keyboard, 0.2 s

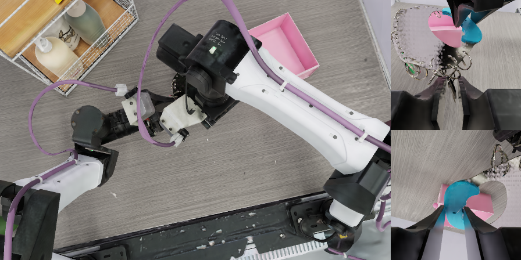R 61 596 186, 4 100 -1, -67 3 74, 28. L -37 630 172, 93 1 37, 37 -2 -93, 15. Camera 764, 0 98 18, 100 0 0

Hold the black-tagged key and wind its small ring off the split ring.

R> x28 L> s1
